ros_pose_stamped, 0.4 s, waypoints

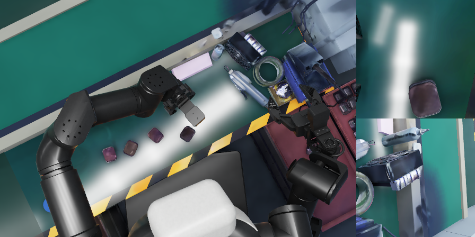R 377 -337 208, 78 22 -58, 27 -96 0, 92. L 380 -23 51, -15 -14 -98, -57 82 -3, 54. Camera 263 4 1422, 5 -1 -100, -11 -99 0
right_pose: {position: {x: 0.3774, y: -0.3373, z: 0.2080}, orientation: {x: -0.882, y: -0.121, z: -0.452, w: 0.060}}
right_gripper: {position: 0.0924}
left_pose: {position: {x: 0.3796, y: -0.0234, z: 0.0512}, orientation: {x: 0.294, y: -0.950, z: 0.046, w: 0.092}}
left_gripper: {position: 0.0542}

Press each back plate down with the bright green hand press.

left_pose: {position: {x: 0.4330, y: -0.0130, z: 0.0609}, orientation: {x: 0.257, y: -0.966, z: 0.009, w: 0.036}}
left_gripper: {position: 0.0546}
